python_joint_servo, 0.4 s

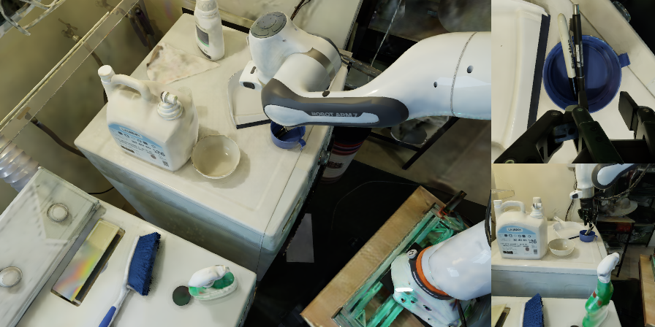R joints -16 3 25 -116 -13 113 -57, 533 35 243, -9 -20 -97, -94 34 2, 38. Camera 222 453 969, 35 -30 -89, -65 -76 0
arm.servo_j([-0.281, 0.052, 0.431, -2.028, -0.219, 1.975, -0.988])
arm.gripper.move(0.038)

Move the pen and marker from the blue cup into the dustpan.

arm.servo_j([-0.298, 0.052, 0.416, -2.018, -0.258, 2.002, -1.127])
